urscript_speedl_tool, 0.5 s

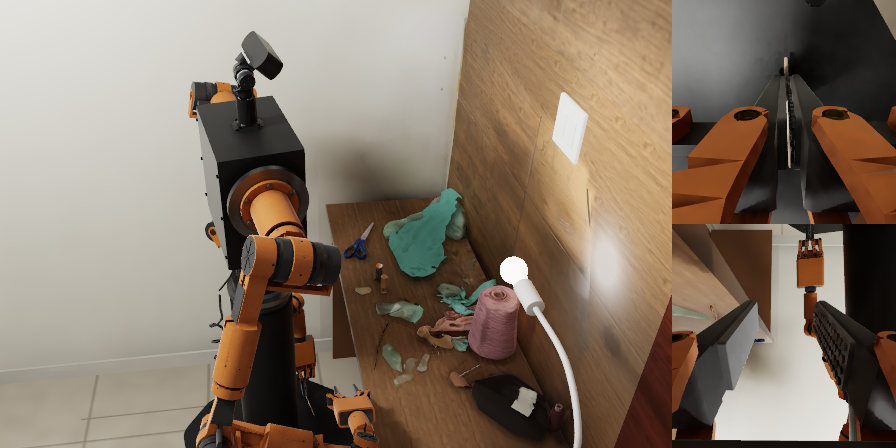R 23 1319 1193, -12 50 86, -99 0 -14, 38. L -99 1693 1528, 7 97 -22, 95 0 30, 2. Base. Camera 1359, 0 56 83, 100 0 0

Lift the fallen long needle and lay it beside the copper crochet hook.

speedl(in_tool([0.000, 0.000, 0.000, 0.00, 0.00, 0.00]), a=5) # right
rq_move(113) # right
speedl(in_tool([0.008, -0.009, 0.002, 0.01, 0.00, 0.00]), a=5) # left
rq_move(255) # left
set_base([0.000, 0.000, 0.000])
